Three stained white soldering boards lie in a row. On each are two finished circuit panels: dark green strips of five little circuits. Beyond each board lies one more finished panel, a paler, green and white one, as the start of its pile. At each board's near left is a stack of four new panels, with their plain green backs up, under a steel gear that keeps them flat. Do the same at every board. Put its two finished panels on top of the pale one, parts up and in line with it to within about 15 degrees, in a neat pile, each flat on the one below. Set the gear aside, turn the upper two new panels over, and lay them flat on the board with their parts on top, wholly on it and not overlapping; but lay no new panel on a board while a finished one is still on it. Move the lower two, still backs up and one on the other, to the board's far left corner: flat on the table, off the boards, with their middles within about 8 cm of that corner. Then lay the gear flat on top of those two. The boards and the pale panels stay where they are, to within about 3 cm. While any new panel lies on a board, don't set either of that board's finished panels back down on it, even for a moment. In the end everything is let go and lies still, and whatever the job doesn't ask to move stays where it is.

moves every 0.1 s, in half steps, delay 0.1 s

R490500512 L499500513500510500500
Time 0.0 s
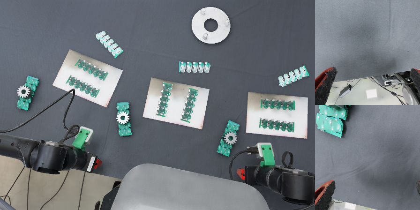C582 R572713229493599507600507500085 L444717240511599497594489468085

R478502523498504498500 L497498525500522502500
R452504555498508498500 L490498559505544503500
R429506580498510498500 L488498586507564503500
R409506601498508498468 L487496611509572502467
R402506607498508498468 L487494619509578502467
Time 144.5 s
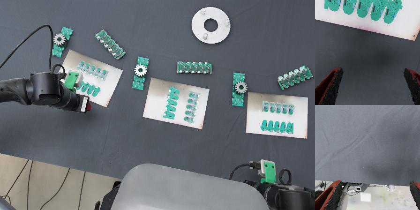C582 R571713215493600499598507479070 L438714278504600499598496481069

L538500361
L542498360497504497500
L540500379495506497500
L537500396495506497500
L526500437497504497500
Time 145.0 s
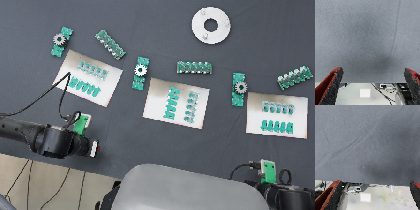C582 R571713215493600499598507479070 L445713247504600498598495482069

L517500464497506497500
L506500489
L503500493
hold
hold
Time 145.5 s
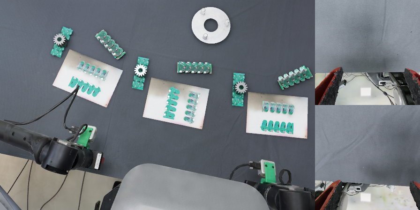C582 R571713215493600499598507479070 L448713241505600497598494480069

hold
R507502515500490500500
R514502530502482500500
R535502568504462499500
R549504594503444497500
R563504622505438497500
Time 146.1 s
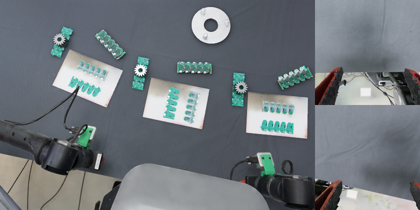C582 R574714223493600497600507505070 L448713241506600497598494480069

R564504627504430499500
R567502633506430499500
R563502632506430499500
R558502631504430499500
R558502631504428499500
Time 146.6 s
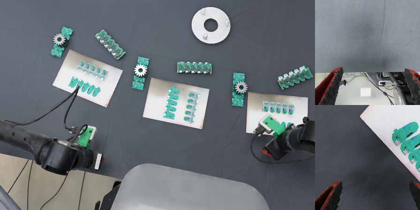C582 R592715253497600497573505568070 L448713241506600497598494480069

R557502633506428501500
R557502631504428501500
R557502631504428499500
R555502632506428499500
R550502628504432501500
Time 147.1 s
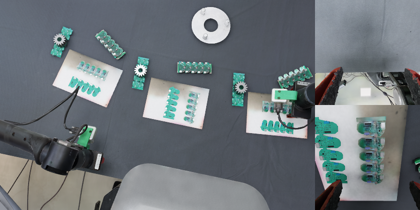C582 R608716284500600498510502600070 L448713241506600497598494480069

R549502623504434501500
R533502595504452499500
R518504568504470499500
R504508536502484502500
R497510517
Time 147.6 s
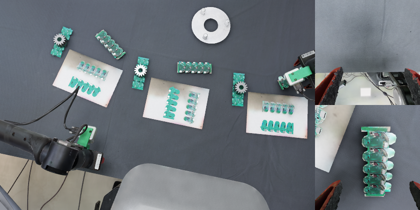C582 R619718306501600500463501593070 L448713241506600497598494480069

R495506507
R499504504
R499502504
hold
hold
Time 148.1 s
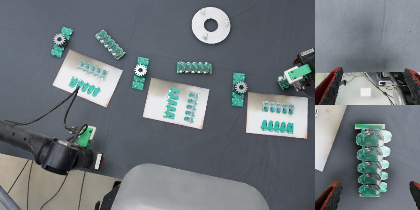C582 R619718307501600500463500593070 L448713241506600497598494480069

hold
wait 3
R498508500
R498514500
R500530500
R500542502
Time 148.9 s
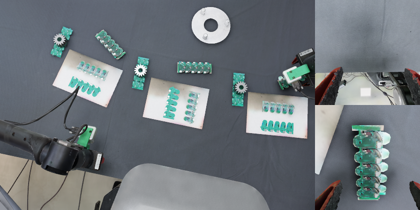C582 R618720308500600501463500593070 L448713241506600497598494480069

R500540500
R500530498
R500514502500500500478
R502504502500500500478
R500500502500500500479
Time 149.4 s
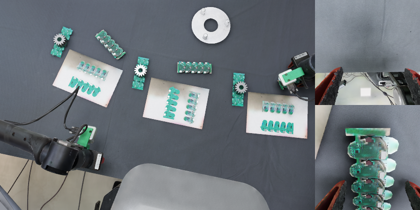C582 R618727308500600500463500593055 L448713241506600497598494480069

R500500502500500498489
R500500502500500500494
hold
hold
hold
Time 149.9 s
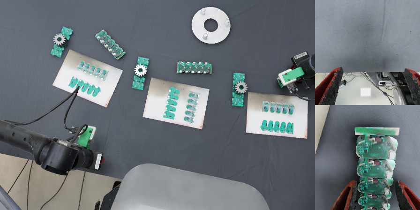C582 R618728308500600500463500593039 L448713241506600497598494480069

R502498500500500500489
R502498500500500500489
R500498500500500500494
R500500500500500500494
R500500500500500500494
R500500500500500500504
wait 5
R500500500500500500514
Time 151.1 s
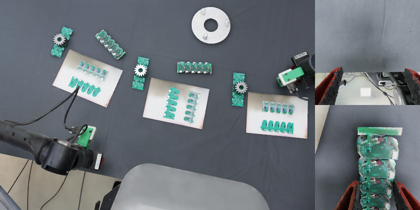C582 R618728308500600500463500593034 L448713241506600497598494480069

R500498500500500500514
R500500500500500500509
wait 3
R500494500
R500492500
R496468493500504500500
R493446487500508500500
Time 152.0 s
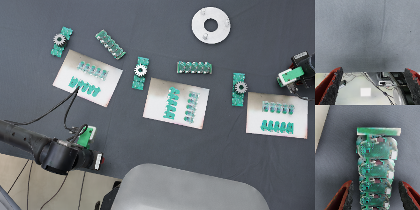C582 R618727308500600500464500593046 L448713241506600497598494480069

R483450459500528500524
R474470428500548498524
R461488394496560499513
R453492375496570501500
R450494370496572501500
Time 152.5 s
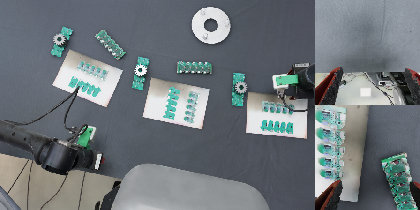C582 R608718293499600500505500600070 L448713241506600497598494480069

R450494370496572501500
R448492370496572501500
R448492370496572501500
R448492372496572499500
R446492372496572501500
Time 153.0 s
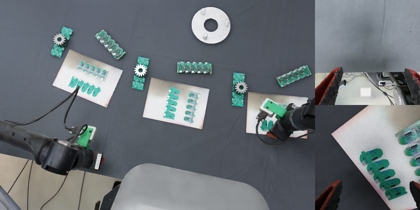C582 R593716261496600498570504572070 L448713241506600497598494480069

R442492371496570501500
R444492371496572501500
R442492373496572501500
R442492373496570501500
R451494394497556503500
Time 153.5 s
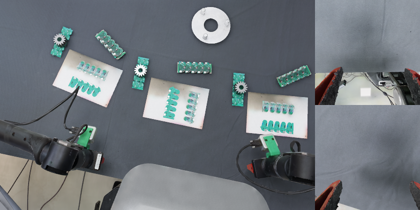C582 R578714230495600499600505507070 L448713241506600497598494480069

R457496413497542503500
R475498450498524500500
R484498475498506502500
R495498495
hold
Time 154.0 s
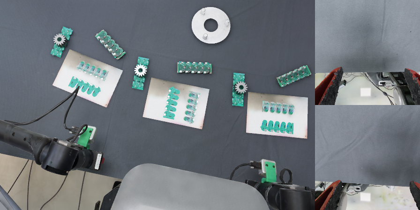C582 R571713215493600499598506479070 L448713241506600497598494480069

hold
hold
hold
hold
hold
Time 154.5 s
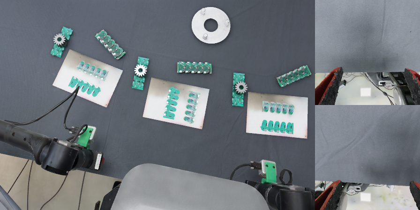C582 R571713215493600499598506479070 L448713241506600497598494480069

hold
hold
hold
hold
hold
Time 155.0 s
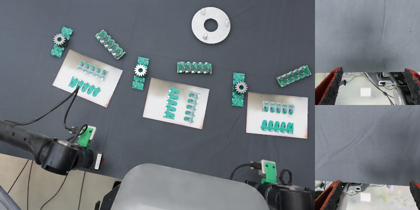C582 R571713215493600499598506479070 L448713241506600497598494480069

hold
hold
hold
hold
hold
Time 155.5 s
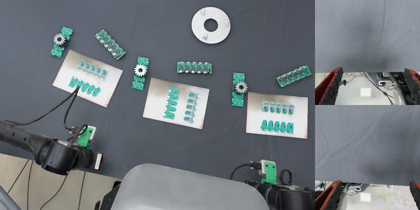C582 R571713215493600499598506479070 L448713241506600497598494480069

done
